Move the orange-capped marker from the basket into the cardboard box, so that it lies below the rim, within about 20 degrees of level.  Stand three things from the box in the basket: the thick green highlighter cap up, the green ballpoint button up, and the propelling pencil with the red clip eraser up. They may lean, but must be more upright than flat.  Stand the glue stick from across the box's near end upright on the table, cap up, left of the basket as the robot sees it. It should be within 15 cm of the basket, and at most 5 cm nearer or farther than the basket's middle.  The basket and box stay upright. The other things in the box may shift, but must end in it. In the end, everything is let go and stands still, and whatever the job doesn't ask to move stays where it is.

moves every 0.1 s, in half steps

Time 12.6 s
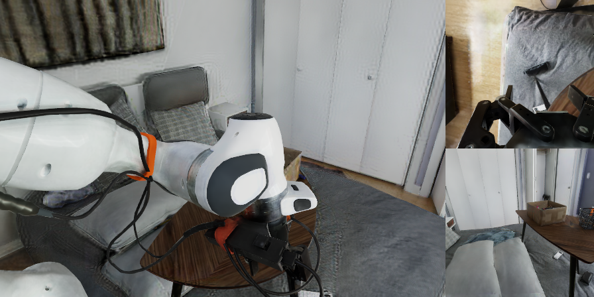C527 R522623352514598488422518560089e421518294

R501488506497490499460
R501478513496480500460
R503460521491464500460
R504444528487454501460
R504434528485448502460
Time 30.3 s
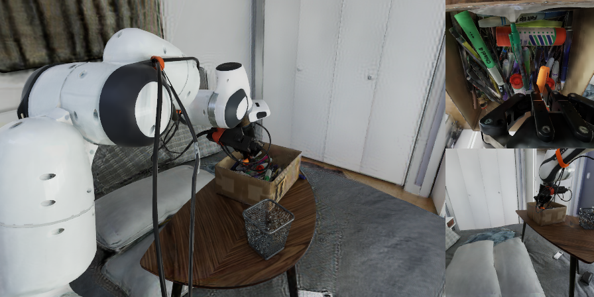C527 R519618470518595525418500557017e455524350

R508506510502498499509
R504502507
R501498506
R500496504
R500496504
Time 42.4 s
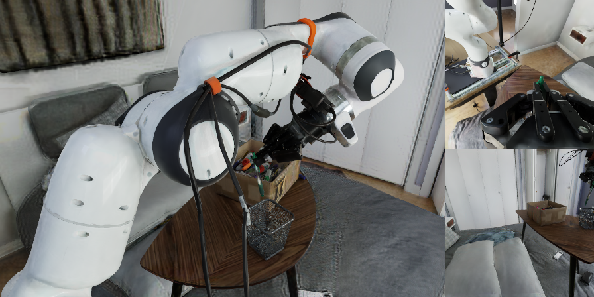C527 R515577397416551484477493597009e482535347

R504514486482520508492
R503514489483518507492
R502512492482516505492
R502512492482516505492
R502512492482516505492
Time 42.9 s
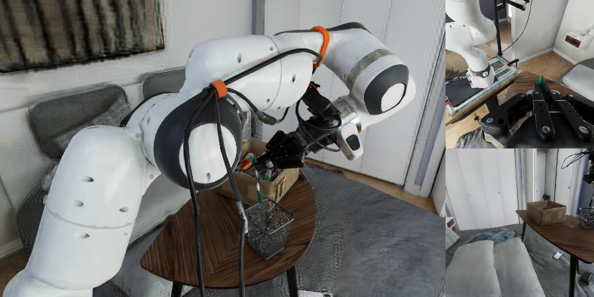C527 R515577393411544487484497599009e484535346

R504512498486514503492
R504512503487512501492
R504512507489510497492
R503512510489508497492
R503510510491506496492
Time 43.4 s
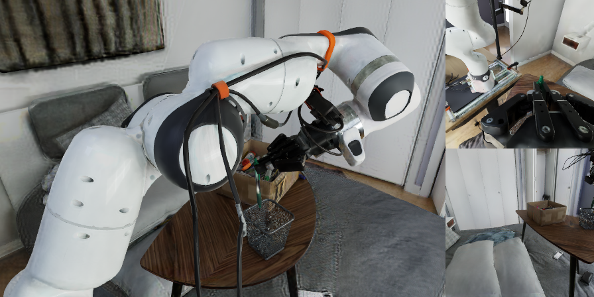C527 R515577392410542488487499599009e484535345

R503510510491506496492
R503510510493506495492
R503510510495504496492
R504510507
R503508505
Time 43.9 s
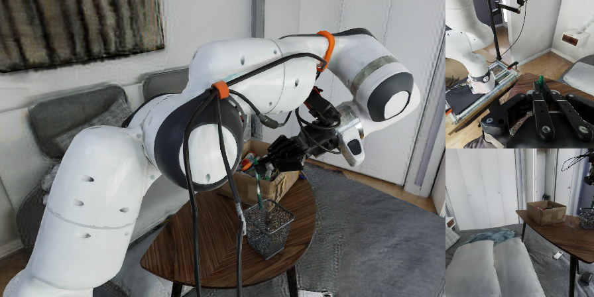C527 R515578393410542489489503599009e484535345

R502504504
hold
hold
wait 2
R499526498
R499552498
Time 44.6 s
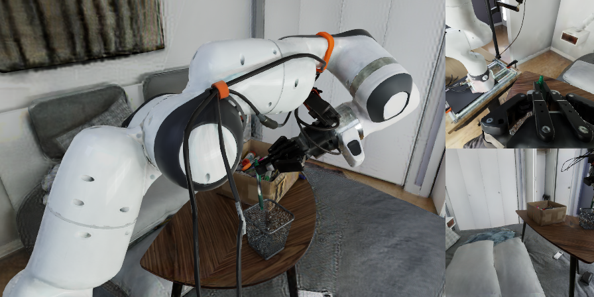C527 R516580394410543490490503599009e484535346

R498576496
R495592491
R496594489
R495586487
R495570487
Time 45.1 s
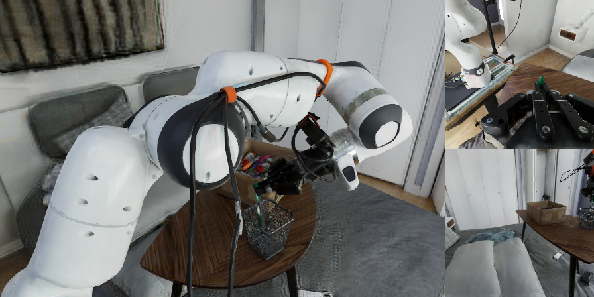C527 R516596395410542491492503600009e484536347

R495556487502494499492
R498544488502494499492
R498536488502494499492
R499532487502494499492
R499528487501492497492
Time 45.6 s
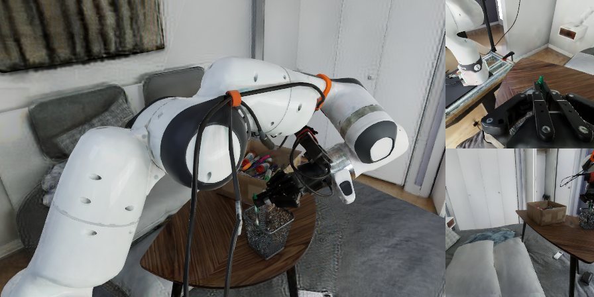C527 R515603394410542492493503600009e484537348

R499524489501492497492
R499522489501492497492
R499522489502492499492
R500524488502492499492
R500518488502492499492
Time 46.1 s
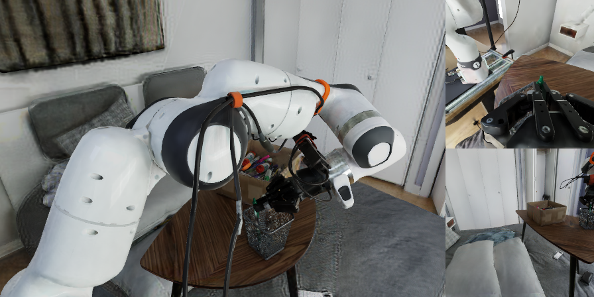C527 R515607394410543492492503600009e485538349

R500514488502492499492
R499508489502492499492
R499504489502492499492
R499504489502494499517
R500504488502494499517
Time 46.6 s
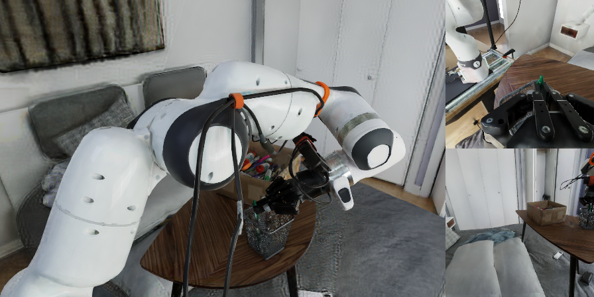C527 R515608394410542491491503600013e485538349

R500504491502494499516
R501502493502496499507
hold
hold
hold
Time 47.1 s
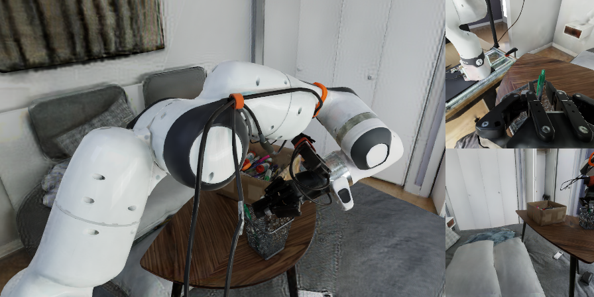C527 R515608393410543489489503599025e485538349

hold
hold
hold
R498498501
R498498501
R498498501
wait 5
R518484504
R539468508
R551456522505492493500
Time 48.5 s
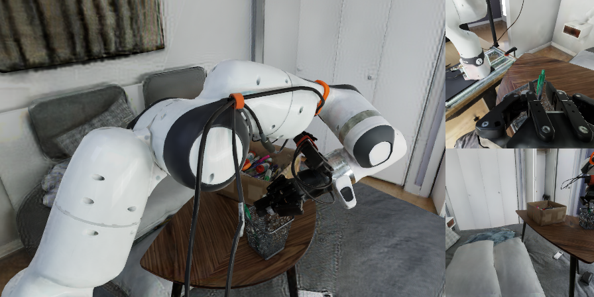C527 R517606393411544490489501599025e485538349

R559450536509486488500
R550460553516478480500
R538474561520470475500
R529486564523464471500
R526494568524462469500
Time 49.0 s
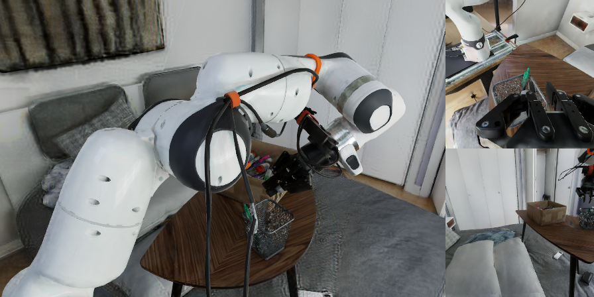C527 R523599402420559486476491597025e485539350

R523496572523462467500
R523494570525462466500
R523490570525462466500
R523488570525462466500
R521488571523460467500
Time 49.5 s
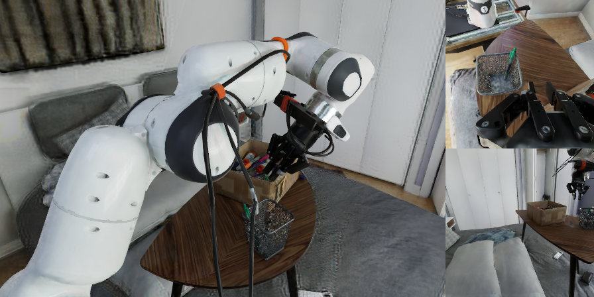C527 R526597415439577481453484587025e481538354

R520492573523460467500
R518500574521460468500
R519506576521458468500
R519514576519458469500
R518518579519458469500
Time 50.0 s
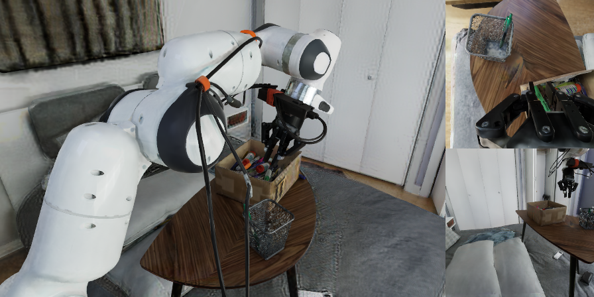C527 R529596430463591482430485570025e475537357

R517522580518456470500
R516526578516456471500
R513530577514456472500
R513534577512456473500
R512538571509460479500
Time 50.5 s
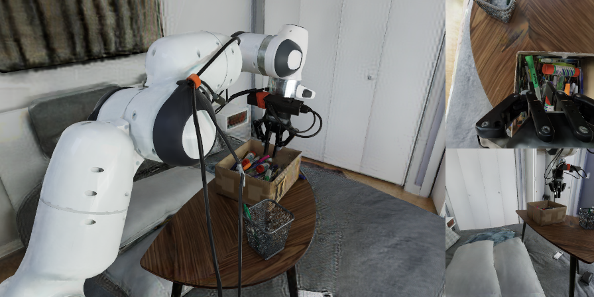C527 R532600447486598487412494548025e471537360

R510540560506468483500
R514542550502474487500
R514538533501482493500
R513536527498486496500
R514534525498488496500
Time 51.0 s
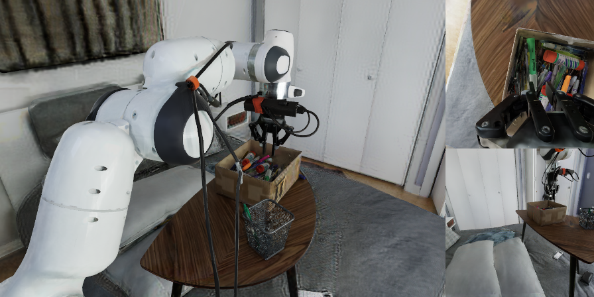C527 R532604454495599489407499536025e469538363

R512532525498488496500
R513530527498490496500
R510528526496490497500
R511526528496492497500
R513526527496492497500
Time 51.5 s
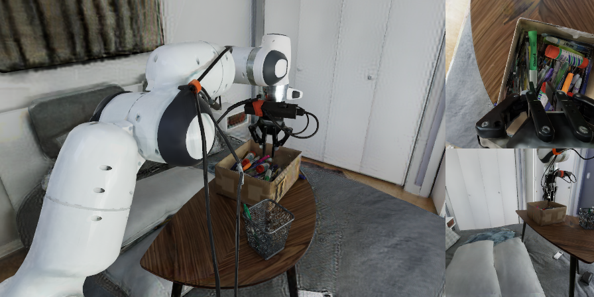C527 R533606457497599489405500533025e469540364

R512526525498492496500
R512522521496494497500
R510518515497494499500
R509516511
R509514509
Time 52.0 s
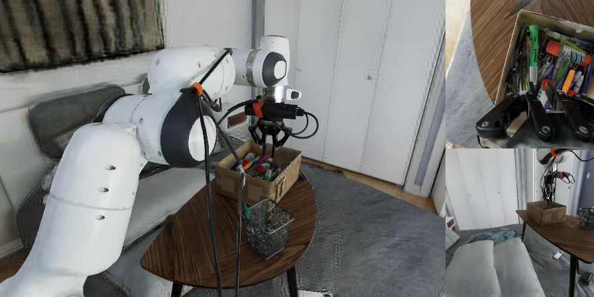C527 R533607459498599489405501531025e470541366

R509516509
R508516507
R508514507
R506508503
hold
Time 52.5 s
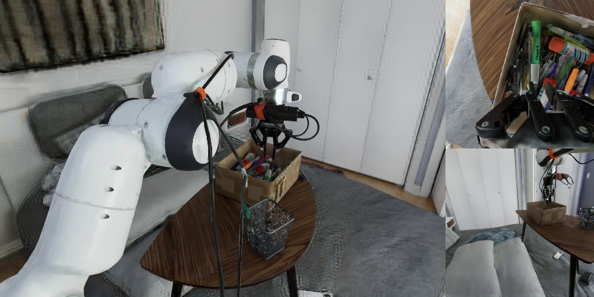C527 R534610461498599489404501529025e471544367

R501496497
R498494496
R498494496
R496498497
R496500497
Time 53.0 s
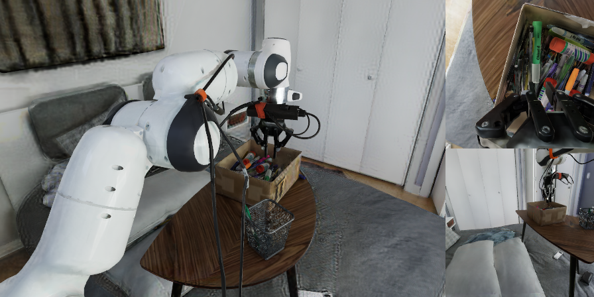C527 R535609461498599488404502529025e471544368

R496502497
R496502497
R498502496
R498502496
R498502496
R498502496
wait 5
R495520496496502502500
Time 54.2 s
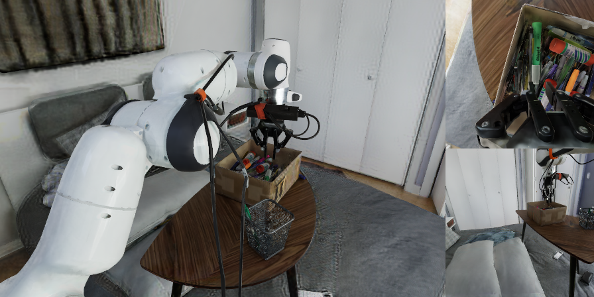C527 R534610460498599487404502529025e471544368

R494540494493502504500
R496548493491502505500
R497552495493502504500
R499550498495502503500
R500546500
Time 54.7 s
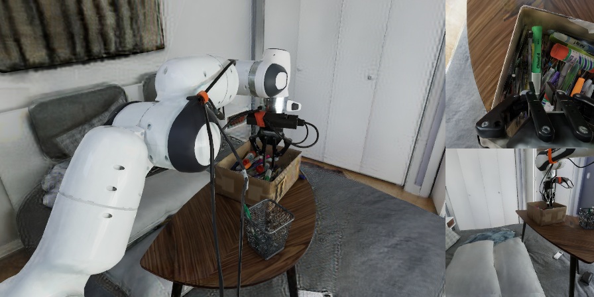C527 R533617458495598483404500529025e471545369

R502540504
R504534507500502500500
R502526508
R503524510
R503524510
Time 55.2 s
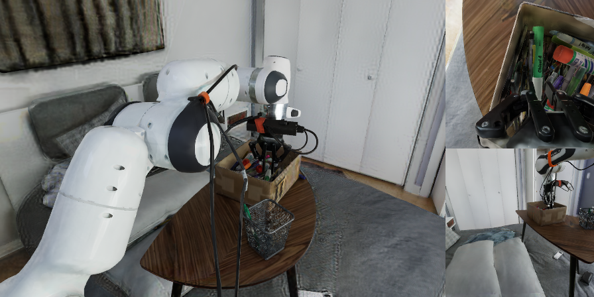C527 R533621457494598482404500530025e471545369

R503526510
R503524510
R503518510
R503512510
R504508511
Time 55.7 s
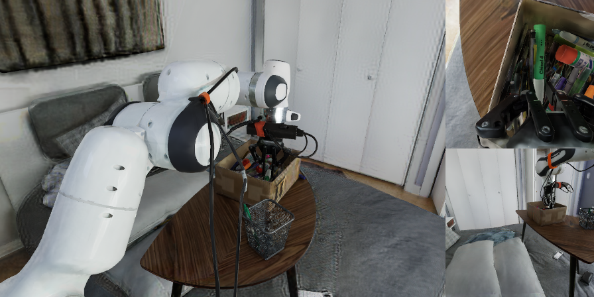C527 R533624456494598482404500530025e471545369

R504506511
R504506511
R504506511
R503506510
R502506508
R501506506
R500506504
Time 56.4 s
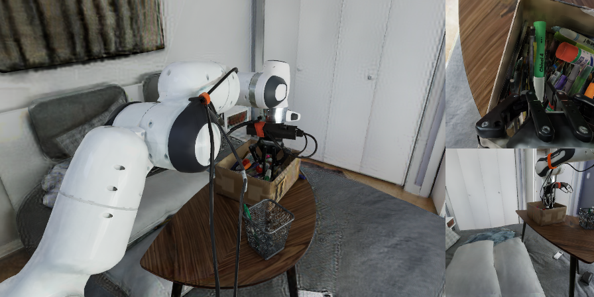C527 R533624457495598483405500530025e471545369

R502504504500502500475
R502504504500502500475
R502504504498500501478
R501504502498500501484
R501504502498500501484
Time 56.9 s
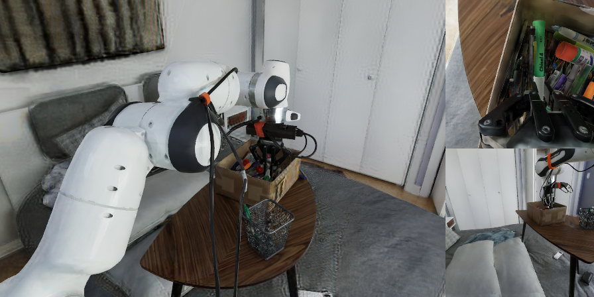C527 R533624458495598483405500530017e471546369

R501504502498500501484
R501504502
R500504500
R500504500
R500504500
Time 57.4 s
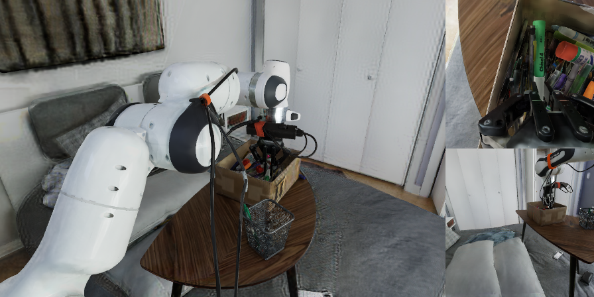C527 R533624458495598483405500530017e472546369

R500504500
R500504500
R500504500
R500504500
R500504500
R500504500
R500504500
R500504500
R501474502
R500442504
R500398500507498501490
R500360496515494498490
R494344473526486502490
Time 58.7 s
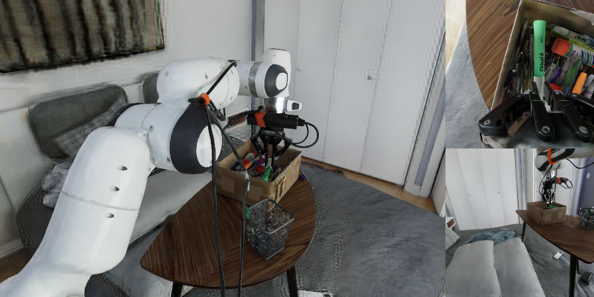C527 R535614460497599486405501530017e472545368

R485338449535478506490
R477354428543470511490
R469374414547468511490
R462406402547466511490
R455430397547466511490
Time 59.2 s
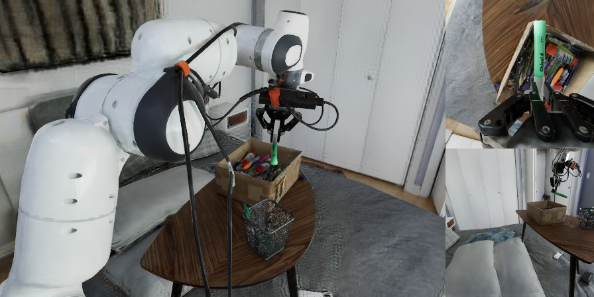C527 R536590453493599511401492514017e466529351

R451452395549466510490
R451466395549466510490
R453474394550466507490
R455474394551468506490
R456474396551468506490
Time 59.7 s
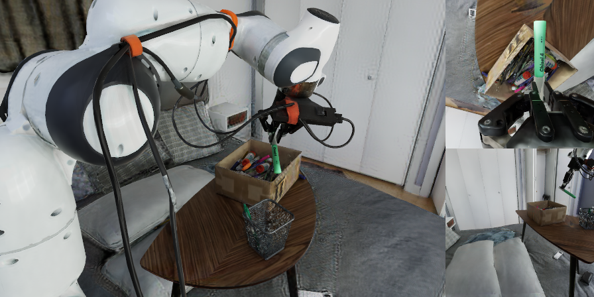C527 R533584438481591536402484490017e457518332

R457472398553468505490
R459474401553470505490
R460476403555470504490
R459482404553470505490
R457484405553468505490
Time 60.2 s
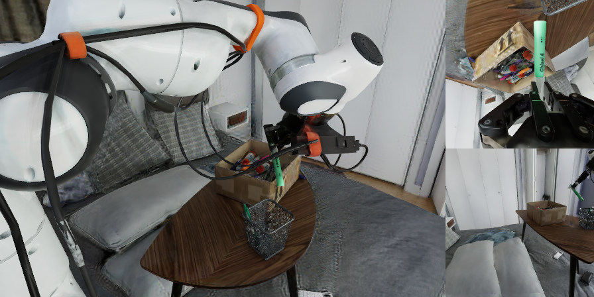C527 R530582423469576557406485469017e451515321

R456488408553468505490
R458490411553468505490
R463488436543476504490
R465488444539480504490
R467488452536482503490
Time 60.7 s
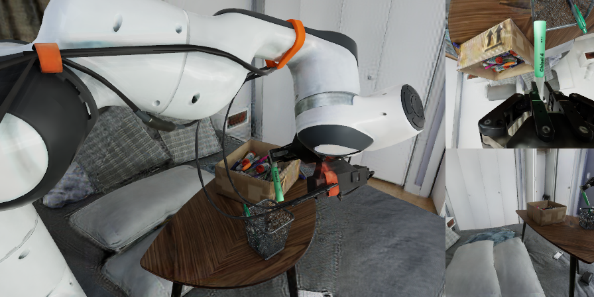C527 R527583410456560567413491452017e451514316

R469486456535482501490
R473488460530486501490
R479488466529488502490
R480488472526488502490
R482488476524490503490
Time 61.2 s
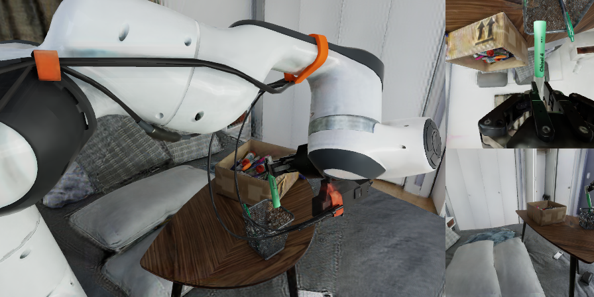C527 R525584404450550571417495444017e452514315

R485488476523490501490
R485488476522492502490
R485486476522492502490
R486484483519494501490
R489482488516496500490
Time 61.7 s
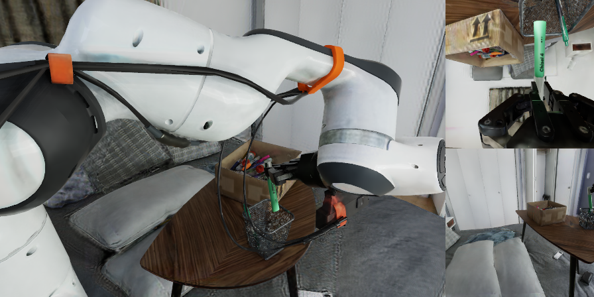C527 R524585400446545571420498441017e454515316

R489482492513498499490
R488480495512498498490
R488480495511498499490
R488480495511498499490
R490482494509500500490
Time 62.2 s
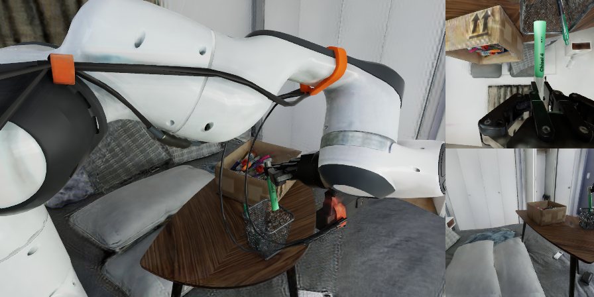C527 R524584400445543572420500440017e454515316

R492486493507500501490
R493490495
R494494497
R495498498
hold
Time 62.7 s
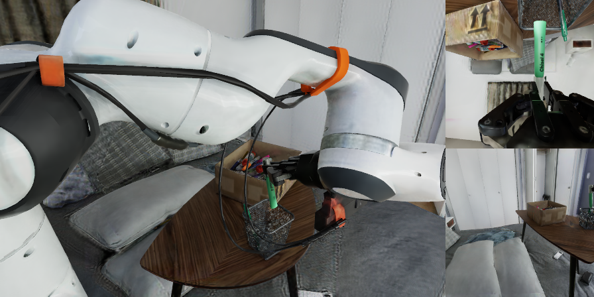C527 R523582399445541573420501440017e453515315

hold
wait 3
R504528503496502497490
R505554502495502496490
R505580502495500496490
R506596503495500496490
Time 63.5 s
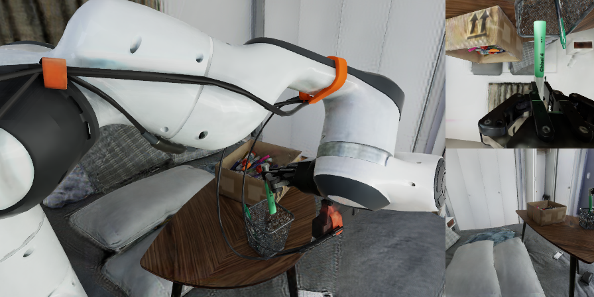C527 R522587399446541574420502440017e454515316

R507602505495500496490
R508596507
R508580507
R508564510
R509554509
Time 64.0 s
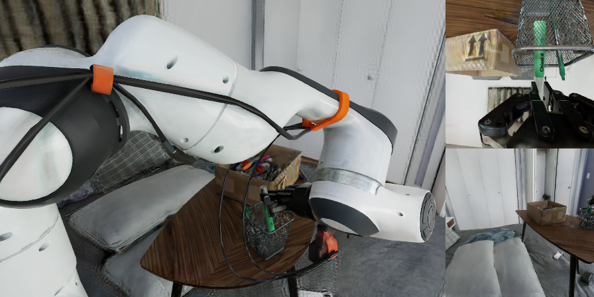C527 R522602398446542573420501440017e458516319

R509544509
R509540509
R509534509
R509530509
R509530509
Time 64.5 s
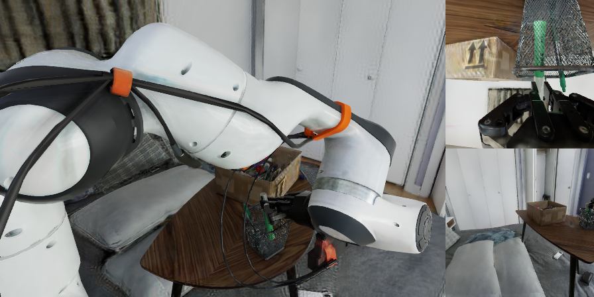C527 R522607398446542573420501440017e460517321

R508530510
R508530510
R508526510
R509520509
R508516507
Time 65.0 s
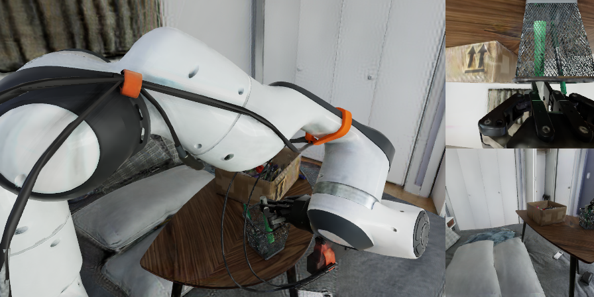C527 R522609399446542573420501440017e461517322

R508512507
R508512507499500498514
R508512507499500498512
R507510508499500498512
R506508506
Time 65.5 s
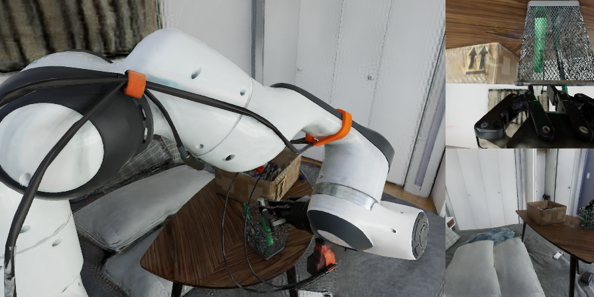C527 R523610399447543573420502441029e462517323

R505504504
R504500503
R505498502
R504498500
hold
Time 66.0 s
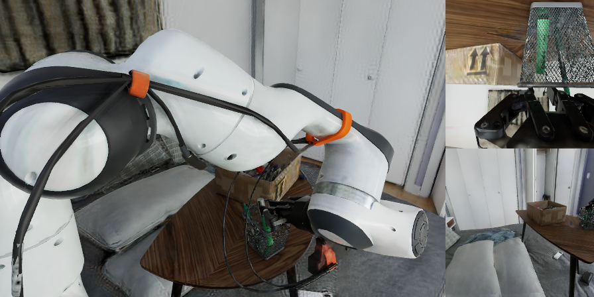C527 R523611400447543573420502440029e462517323

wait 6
R511480483498500501500
R526462468
R534448483486510496491
R535444501473518492491
R525448532464526488493
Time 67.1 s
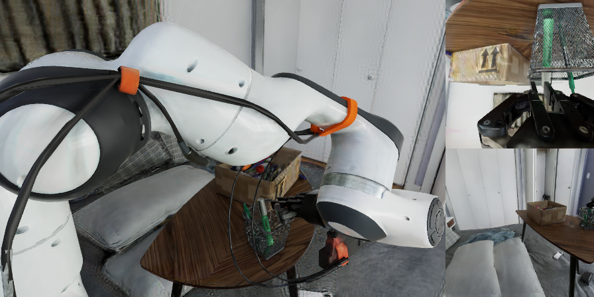C527 R530606399452549573416501445019e461517322

R511452558457530485500
R502458570456532483500
R498464572456534483500
R499470569456536483500
R503476563456536483500
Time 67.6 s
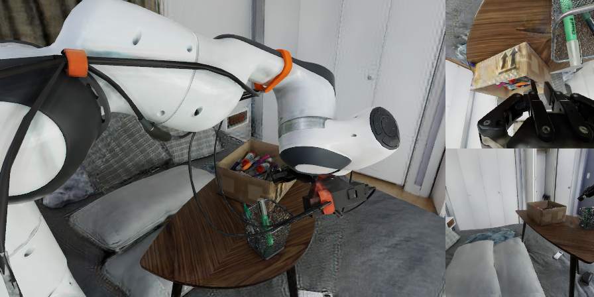C527 R533599414472571564407497463019e451514318

R507482562458536482500
R512484564458536482500
R516492566458536482500
R518496570458536482500
R524506573459538484500
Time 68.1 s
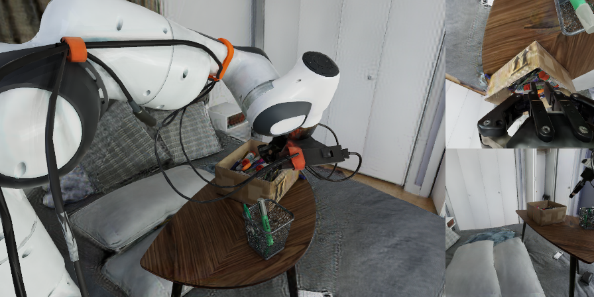C527 R533596427493588546401501483019e448514321

R529516578459538484500
R533522580460538481500
R535526584460536481500
R535526588460536481500
R535526588461536483500
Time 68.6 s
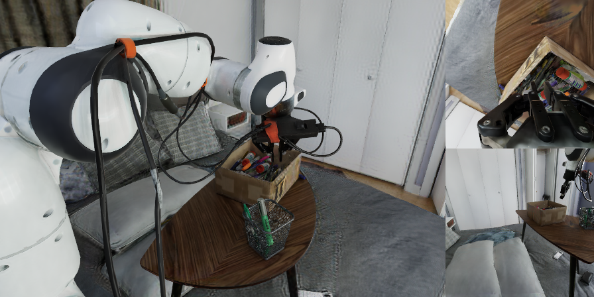C527 R536600441511597522401511503019e454518333

R534528582463534486500
R533526573468528488500
R531524561474524489500
R528516542482518492500
R525512532485514494500
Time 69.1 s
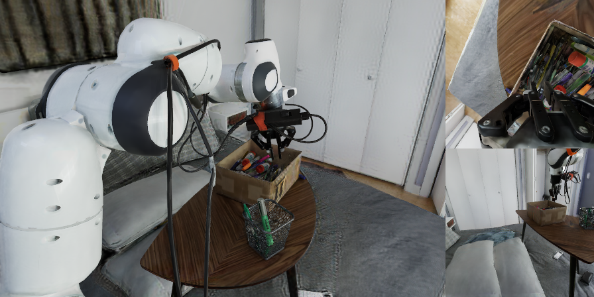C527 R539606453519598504403518515019e462525348

R520508523488512495500
R518506520488510495500
R514506517490508494500
R511506517490508494500
R510506515490508494500
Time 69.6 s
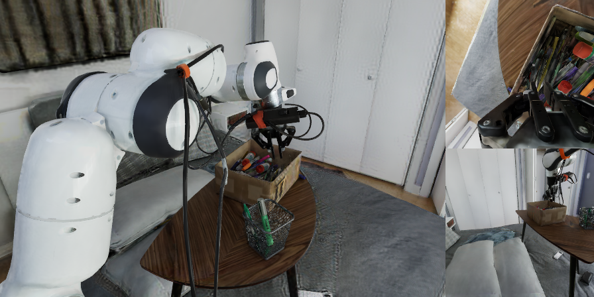C527 R540608457521598499404521518019e465530354

R512506514490508494500
R511506512491508496500
R513504507493506495500
R512500500494506497500
R510498497495504496500
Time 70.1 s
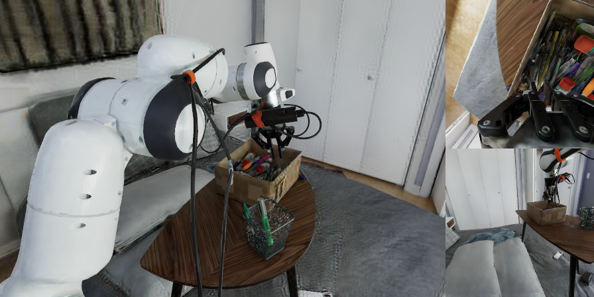C527 R541609460521598497404522519019e466533358

R508496493495504496500
R508494493495504496500
R507496492495504496500
R506496494
R503500496
